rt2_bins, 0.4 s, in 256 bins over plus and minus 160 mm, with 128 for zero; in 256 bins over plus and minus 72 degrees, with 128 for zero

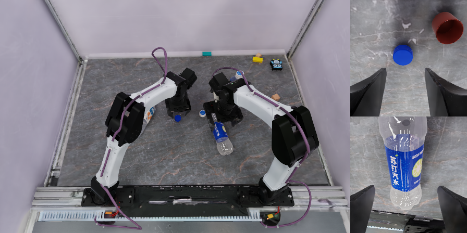R 275 -154 90, 14 5 -99, 23 -97 -2, 85. L 359 29 48, 23 4 -97, 21 -98 0, 51. Camera -167 14 948, 49 3 -87, 0 -100 -3

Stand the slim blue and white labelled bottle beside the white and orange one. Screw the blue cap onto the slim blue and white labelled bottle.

0 127 128 90 127 130 129 1 128 130 112 128 128 128 103
